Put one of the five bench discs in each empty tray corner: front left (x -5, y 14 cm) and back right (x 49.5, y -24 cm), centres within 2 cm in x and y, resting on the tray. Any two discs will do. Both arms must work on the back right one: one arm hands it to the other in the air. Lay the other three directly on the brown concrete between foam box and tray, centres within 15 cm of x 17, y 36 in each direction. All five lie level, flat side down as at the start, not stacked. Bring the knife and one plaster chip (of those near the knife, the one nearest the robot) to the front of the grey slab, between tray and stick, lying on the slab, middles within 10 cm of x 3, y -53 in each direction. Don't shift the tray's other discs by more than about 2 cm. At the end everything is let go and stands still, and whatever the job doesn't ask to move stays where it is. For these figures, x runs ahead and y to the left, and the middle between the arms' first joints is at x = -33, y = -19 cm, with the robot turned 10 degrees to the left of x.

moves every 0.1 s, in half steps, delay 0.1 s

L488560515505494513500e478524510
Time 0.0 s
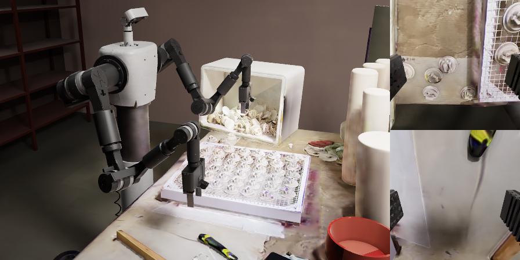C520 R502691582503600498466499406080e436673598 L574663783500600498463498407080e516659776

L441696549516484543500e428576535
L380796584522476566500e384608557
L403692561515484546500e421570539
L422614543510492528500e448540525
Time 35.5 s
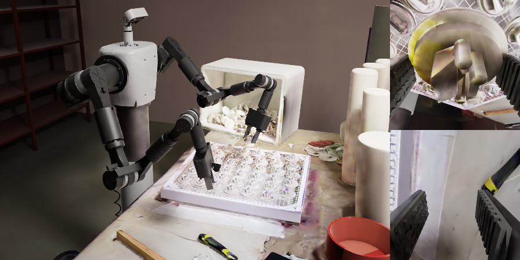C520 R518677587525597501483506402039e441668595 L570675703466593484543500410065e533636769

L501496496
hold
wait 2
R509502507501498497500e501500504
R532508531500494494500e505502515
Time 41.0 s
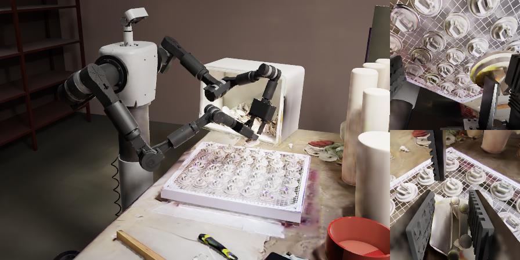C520 R584671676578555529534501406026e455664621 L575665704466593483543499410080e542624774

R577570278499534503490e496496455
R588586191499544498490e495494440
R550568273499534503490e496496455
R521550318499528503490e498494465
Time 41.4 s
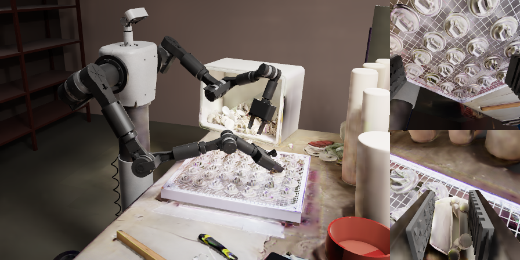C520 R597686628582557508510500400026e454664611 L575665704466593483543499410080e542624774

R515538343500522500490e498494471
R503526403500514500490e497498480
R501504480
hold
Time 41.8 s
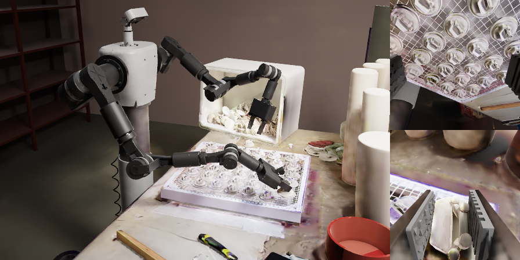C520 R599690608583556500500500400026e453663607 L575665704466593483543499410080e542624774

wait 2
R500512500
R500524500
R498530501
R498530501501498502490
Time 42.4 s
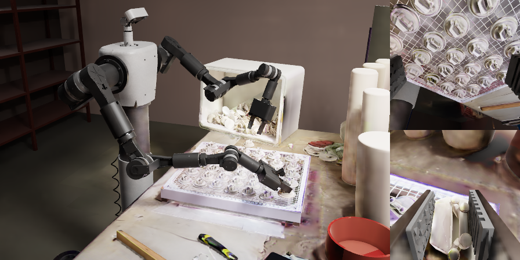C520 R600693608583555499499500400026e453663607 L575665704466593483543499410080e542624774

R498532501
R499530498
R500520500
R500512500
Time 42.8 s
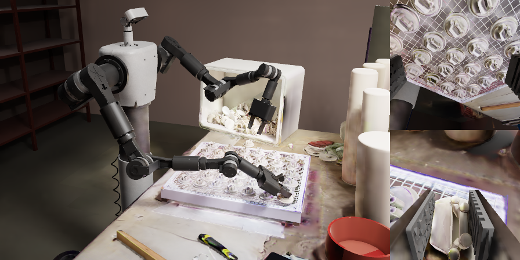C520 R600699608583556500500500400026e453663607 L575665704466593483543499410080e542624774

R500508500
R500504500498500501514
R498502501498500501514
R499500503500500500509
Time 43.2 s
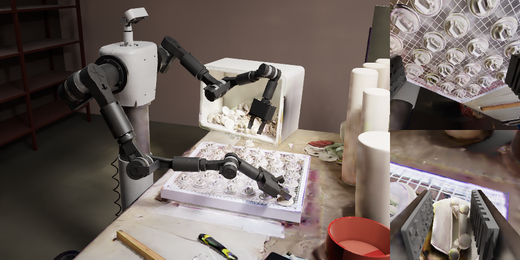C520 R600700608583556500500499400040e453664607 L575665704466593483543499410080e542624774

hold
hold
hold
R478458499500500500512
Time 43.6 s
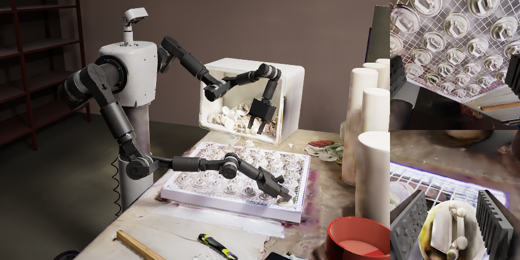C520 R600700608583556500500499400040e452664607 L575665704466593483543499410080e542624774

R458414501500500500512
R468392495504508511505
R486388490511518524500
R482380481513520523500
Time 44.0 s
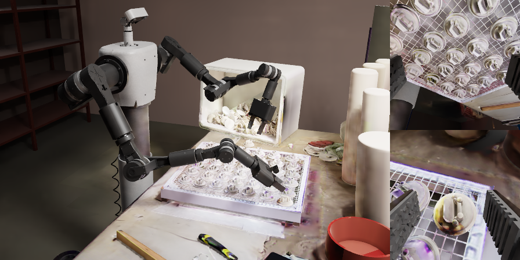C520 R592683608576565497494503400052e453662606 L575665704466593483543499410080e542624774

R469382473513518523500
R482430481507510512500
R502468493
hold
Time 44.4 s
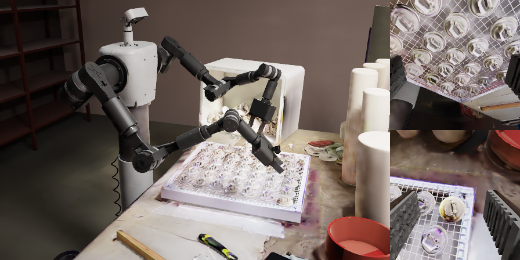C520 R588667604569572495485508401052e461654604 L575665704466593483543499410080e542624774

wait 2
R480538473504506511500e496498484
R423622407516522543500e485494448
R340696330528544577500e470484405
R385624376518532551500e477488430
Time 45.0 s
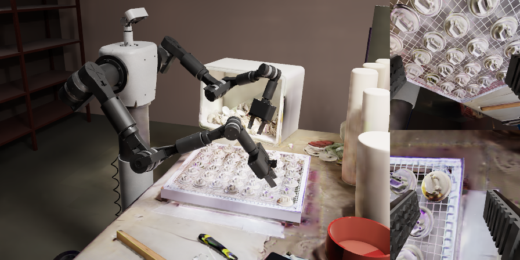C520 R571691588542591497466512407052e459653597 L575665704466593483543499410080e542624774

R348608364520540555500e469482420
R264626343533560579500e456472397
R337576378519542553500e466480425
R371532413514534538500e471480443
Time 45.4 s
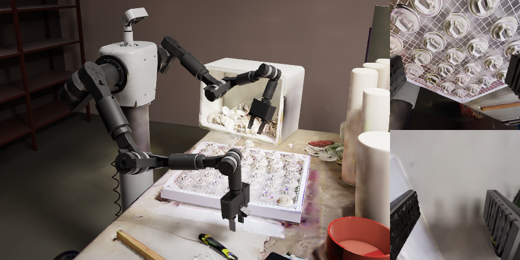C520 R536711562502600505435505424052e452649581 L575665704466593483543499410080e542624774

R378522440515532535500e474482452
R431512457507518519500e483490470
R487502488
hold
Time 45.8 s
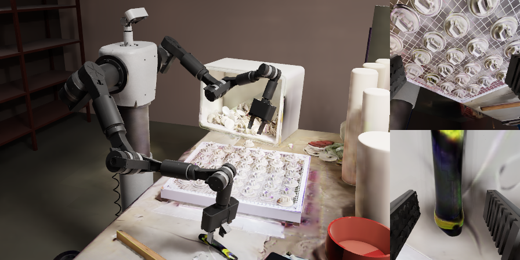C520 R521714555488599513425500434052e449647574 L575665704466593483543499410080e542624774

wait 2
R506510498
R511520496
R510518498500498500500
R505520502
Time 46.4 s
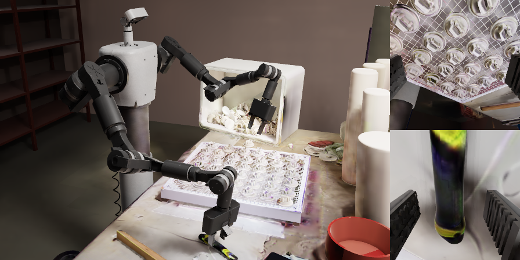C520 R523717554489599513425500434052e450646574 L575665704466593483543499410080e542624774

R499524504
R496528506
R497526503
R497514503501500502460
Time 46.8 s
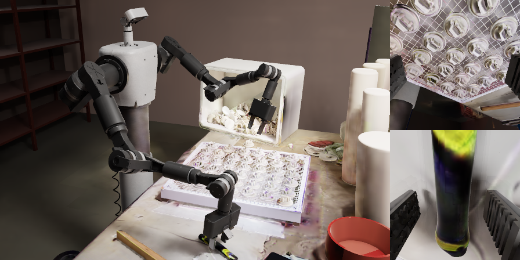C520 R523721554489599512425500434052e451647575 L575665704466593483543499410080e542624774

R499504503501500502460
R500500500500498500464
R500500500500498500471
R500500500500500500471
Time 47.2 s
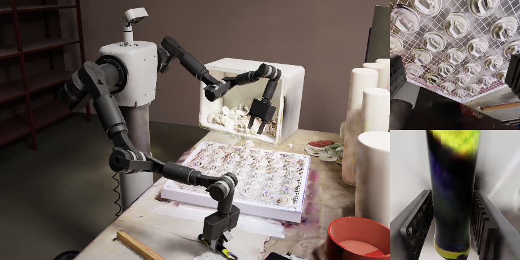C520 R523722555488598513425500433030e451646576 L575665704466593483543499410080e542624774

R500500500500500500471
R504458494
R509414490
R496394499499494498490
R474392516499490498490
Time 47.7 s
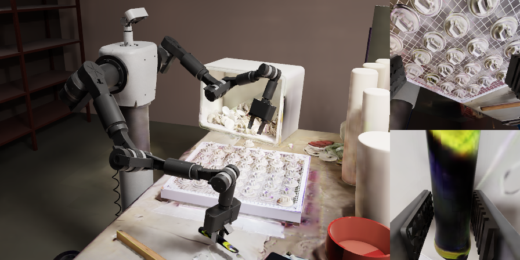C520 R523708556488598513427500431030e449646573 L575665704466593483543499410080e542624774

R447412530499494498490
R428434543
R451470524
R484496502
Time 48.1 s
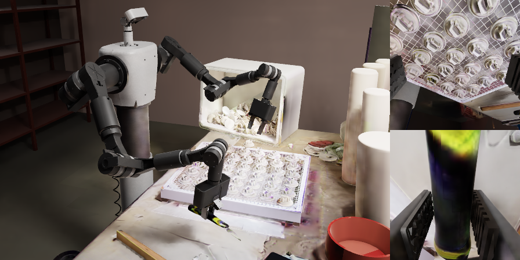C520 R512694563488598513429500429030e443649570 L575665704466593483543499410080e542624774

hold
hold
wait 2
R497506499495500498490e490504495
R482522498490502495490e459510481
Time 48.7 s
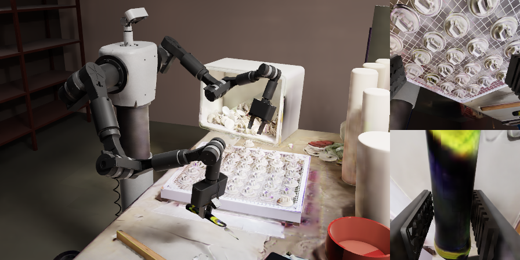C520 R512694562489599511429500430030e438650568 L575665704466593483543499410080e542624774

R459542504485502493490e422516462
R429562522482502492490e390514449
R396578553487498494490e368506442
R359584585496494501490e359492441
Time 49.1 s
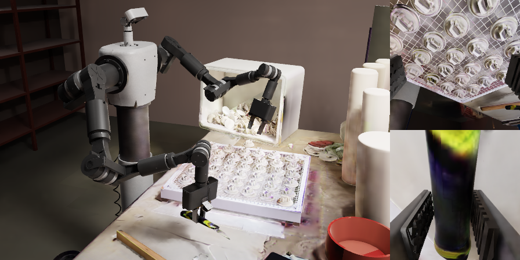C520 R501705569497600502427499431030e421651560 L575665704466593483543499410080e542624774

R330580611505494509490e366478447
R320564619513494512490e382470456
R337542602516496514490e407470466
R389522564510498511490e444476480
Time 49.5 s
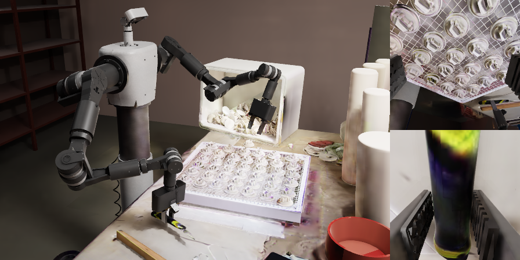C520 R467718594490599511429501429030e399648552 L575665704466593483543499410080e542624774

R451508522503498508490e479490490
R488502502
hold
hold
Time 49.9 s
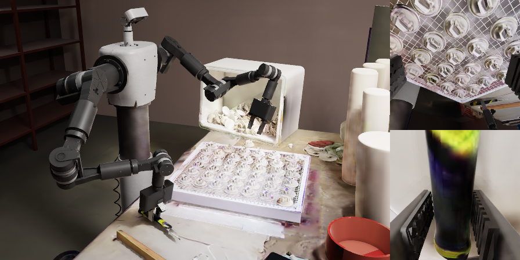C520 R461719597487598512430500429030e394646550 L575665704466593483543499410080e542624774

hold
R503512501
R503522501499500498490
R501514502
R496508501
R498508501e504488492
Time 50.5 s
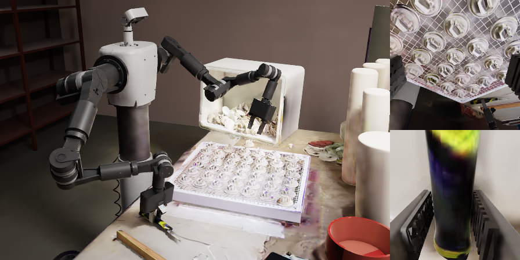C520 R462721596488599511429500429030e393647550 L575665704466593483543499410080e542624774

R498506501500500500514e503486490
R501500497500500500514
R499500498500500500510
hold
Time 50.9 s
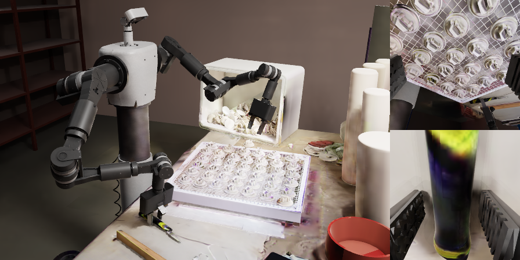C520 R461722597488599512430500429044e394645549 L575665704466593483543499410080e542624774

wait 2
R504456494
R511414490
R515440488
R508482493
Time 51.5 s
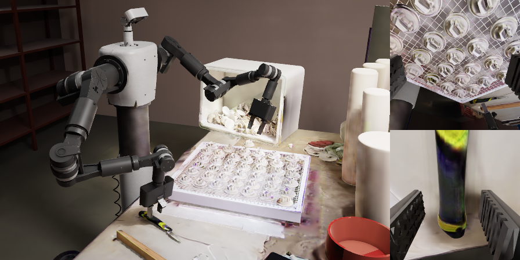C520 R463711596488599512430500429044e395642547 L575665704466593483543499410080e542624774

hold
hold
hold
R510500492500504500500e503502501
R535502472497512497500e510506505
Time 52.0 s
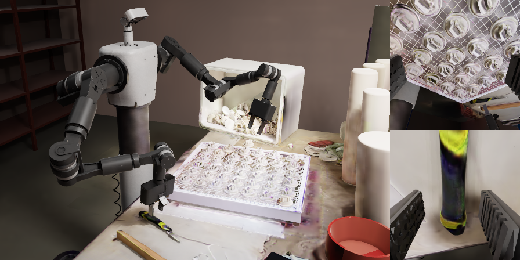C520 R463712595488599512429500429044e397642547 L575665704466593483543499410080e542624774

R568502441494522494500e522510507
R595500415493532492500e532514512
R609498395492540490500e540518515
R610496381495546491500e547520519
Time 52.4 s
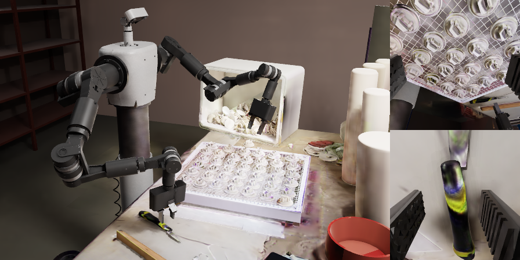C520 R480712577495600508415500447044e402644549 L575665704466593483543499410080e542624774

R603494373497550492500e552518521
R588494374500554494500e557516522
R570498383503554497500e558514524
R550504399509548501500e558512524
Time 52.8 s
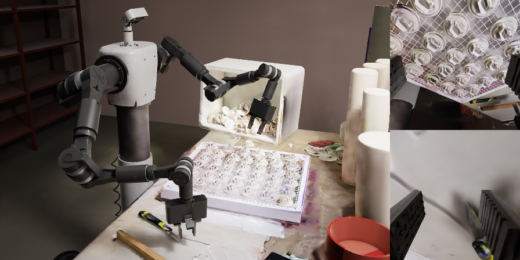C520 R498712550502600507402503482044e412647553 L575665704466593483543499410080e542624774

R536510419511544502500e555508523
R525514440513540502500e546506522
R515516460513532502500e538504518
R509514478510522503500e528502513
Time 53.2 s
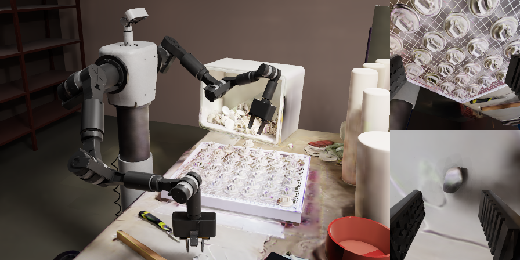C520 R503715536503599514401501511044e421649557 L575665704466593483543499410080e542624774

R505508490507512502500e518500508
R503502497e508500504
hold
hold
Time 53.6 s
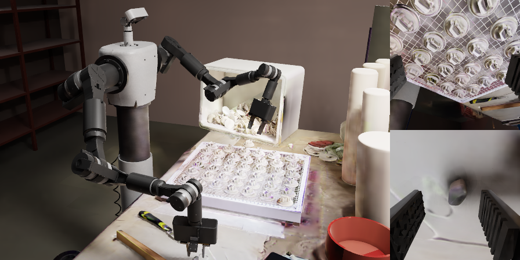C520 R504716534503598517401500517044e424649558 L575665704466593483543499410080e542624774

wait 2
R499504503498510501500
R496510506498518501500
R494512506500520500500
R491512505500520500500
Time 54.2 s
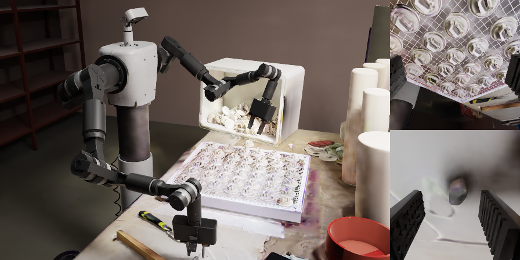C520 R504717535505599516404500528044e422651559 L575665704466593483543499410080e542624774

R495520504500512500500
R498528505
R500528506
R499522504
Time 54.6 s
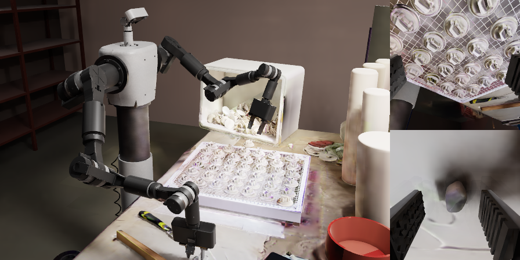C520 R504721536506599516406501533044e421653560 L575665704466593483543499410080e542624774

R499512503500498500460
R499504503500498500460
R500502500500500500472
R500500500500500500484
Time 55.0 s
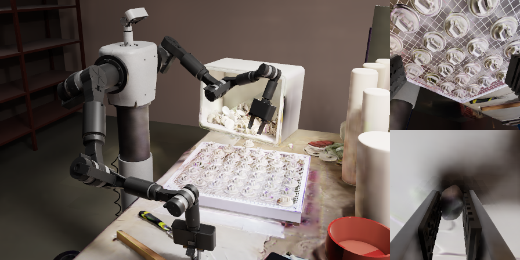C520 R504722536506599516405501533017e421654560 L575665704466593483543499410080e542624774

R500500500501500502484
R500502500500500500484
R498458494
R493416486
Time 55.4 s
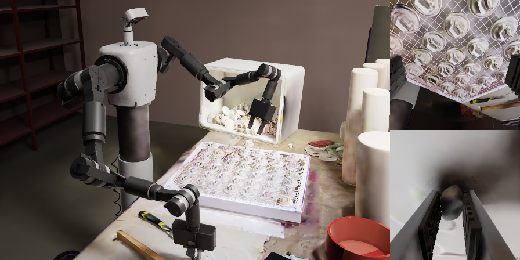C520 R503720537505598517405499532017e421653560 L575665704466593483543499410080e542624774

R496440484
R501480491
hold
hold
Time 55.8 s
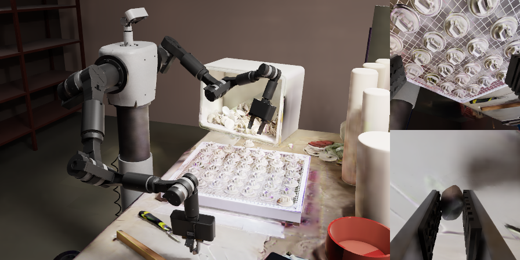C520 R503712534506599516405501532017e420650557 L575665704466593483543499410080e542624774

hold
R501500508498496501490e499498498
R505500538494482500490e490500497
R505502583489462498490e479500495
R493510628487446498490e468500493
R465522668490436502490e460498489
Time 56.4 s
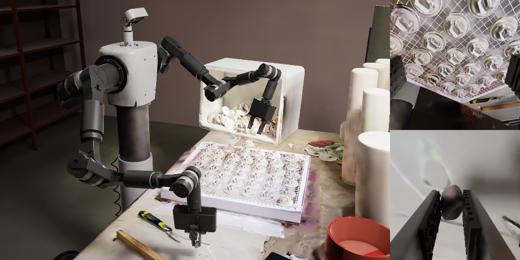C520 R504713551504599510400503508017e416650557 L575665704466593483543499410080e542624774

R433528697497432503490e457496488
R401530702504432505490e457496488
R380526686509438507490e462494488
R386516648510452509490e471494491
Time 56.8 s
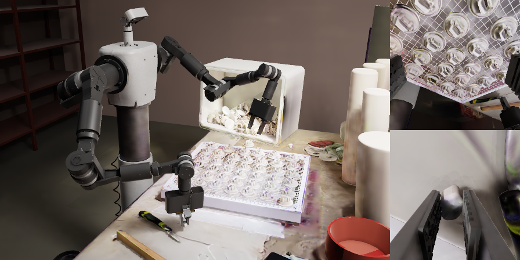C520 R489717588497599512406501466017e410650555 L575665704466593483543499410080e542624774

R422508590506472506490e483496494
R467502533503490503490e492498496
R491500505
hold
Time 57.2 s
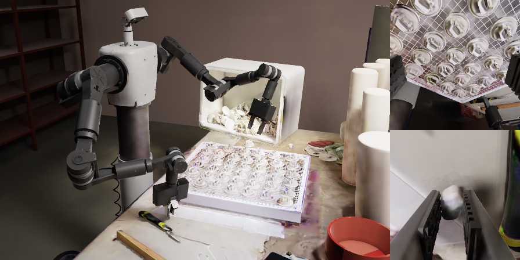C520 R476719604491598515414500450017e406649554 L575665704466593483543499410080e542624774

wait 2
R500510500
R502522499499498498490
R500520500
R498512501
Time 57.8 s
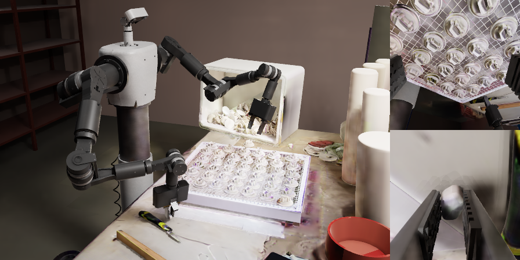C520 R476722603492599514414500450017e405650554 L575665704466593483543499410080e542624774

R498504501500500500514
R498502501500500500514
R500500500500500500508
Re505492496
